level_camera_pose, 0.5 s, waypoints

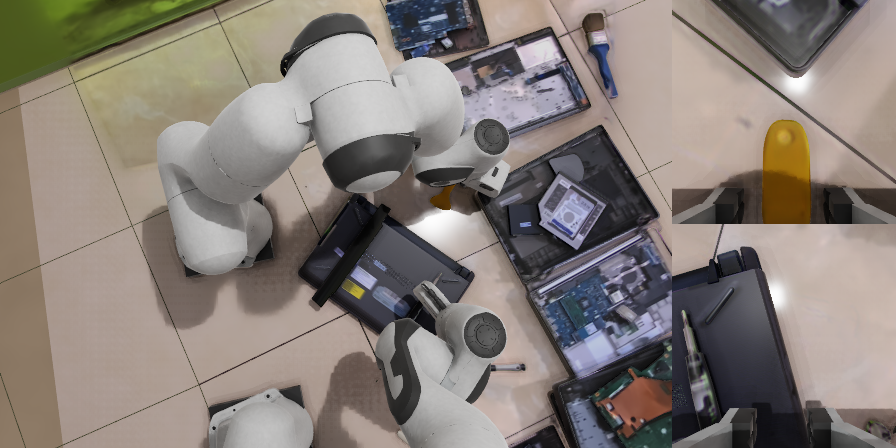R 234 1050 -47, 0 100 3, 63 2 -78, 29. L 279 1112 289, -1 100 -1, 89 0 -46, 45. Camera 1123, 0 99 16, 100 0 0
R559762238500600503563502422029 L570778322499600499589500454045

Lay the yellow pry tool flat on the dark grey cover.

R571761228500600500537500407030 L570778322500600500589500454046
